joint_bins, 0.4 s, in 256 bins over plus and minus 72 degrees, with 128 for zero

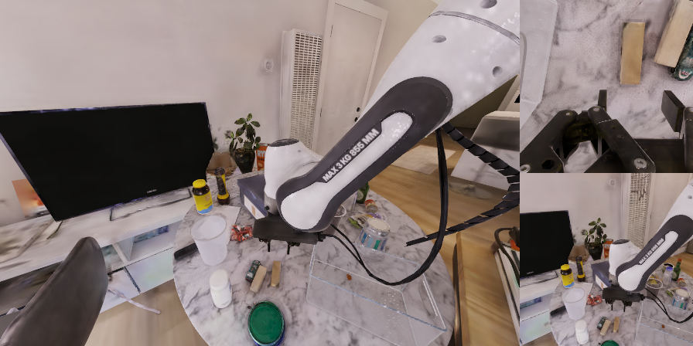R joints 42 35 -17 -113 18 148 66, 551 253 84, 0 0 -100, 80 59 0, 56. Camera 331 530 527, 65 -61 -44, -69 -72 -3

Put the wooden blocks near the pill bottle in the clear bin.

128 128 128 128 128 128 128 161
